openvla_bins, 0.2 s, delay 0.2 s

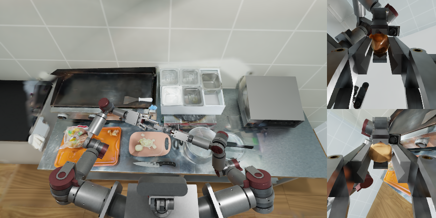R -34 102 1026, -88 -28 40, 38 10 92, 28. L -45 98 1031, 88 27 -39, 29 -96 -2, 21. Camera 1399, 1 -55 -83

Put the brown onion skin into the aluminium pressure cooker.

128 128 128 128 128 128 0 128 128 128 128 128 128 149
